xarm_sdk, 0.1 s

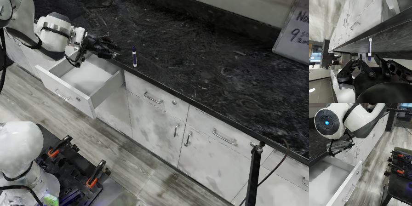R 627 123 102, 52 -74 -43, 80 60 -6, 51. Camera 0 -492 790, 53 35 -77, 56 -83 0
arm.set_servo_cartesian([626.9, 122.9, 101.6, -171.9, 64.4, 134.2])
arm.set_gripper_position(498)

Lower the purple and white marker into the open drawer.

arm.set_servo_cartesian([651.2, 117.4, 96.3, -178.5, 65.0, 127.2])
arm.set_gripper_position(496)
